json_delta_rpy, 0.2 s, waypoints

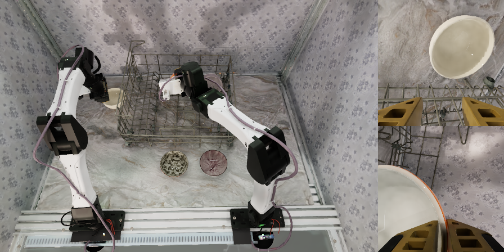R 491 -17 280, 87 35 -36, 31 19 93, 7. L 495 312 160, 28 -9 -95, 94 22 26, 34. Camera -119 -48 902, 51 0 -86, -2 -100 -1

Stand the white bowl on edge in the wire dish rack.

{"right": {"position": {"x": 12.8, "y": -2.7, "z": -21.1}, "rotation": {"roll": -2.5, "pitch": -1.5, "yaw": -1.9}, "grip": 0.00}, "left": {"position": {"x": -1.5, "y": -1.7, "z": -29.8}, "rotation": {"roll": -3.3, "pitch": 4.4, "yaw": 1.8}}}
